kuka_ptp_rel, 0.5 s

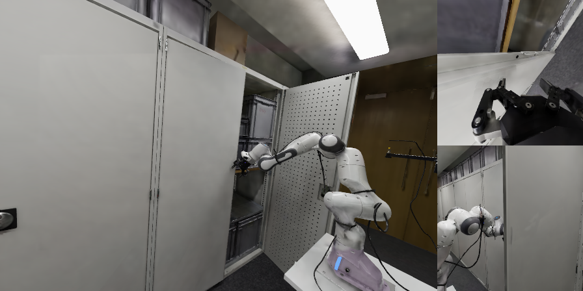R joints 128 -25 -115 -115 -37 163 -76, 717 145 545, 61 22 -76, -71 -28 -65, 88. Camera -140 973 867, 80 -59 -9, -58 -81 9

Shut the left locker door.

PTP_REL {A1 3.37, A2 -2.59, A3 -2.41, A4 4.03, A5 -1.04, A6 -1.71, A7 -0.12}
